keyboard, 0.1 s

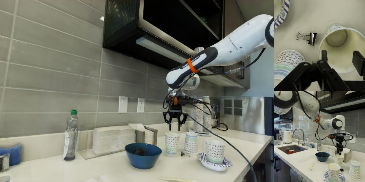R 225 141 776, 2 100 1, -99 2 11, 41. Camera 287, -1 -8 100, 100 -7 0

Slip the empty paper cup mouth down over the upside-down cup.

> x1
